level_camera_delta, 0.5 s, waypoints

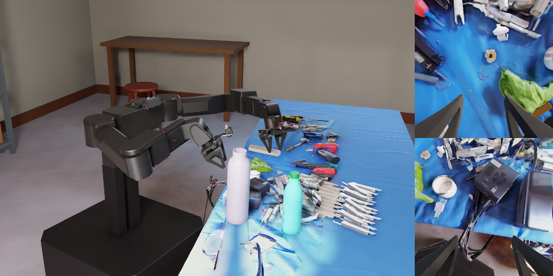R 59 683 1605, 59 81 -5, -11 1 -99, 66. L 286 711 1812, 14 96 -24, -87 0 -50, 52. Base. Camera 798, 0 34 94, 100 0 0

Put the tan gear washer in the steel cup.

R464497475500502499502 L509513473506509504495 B500500500
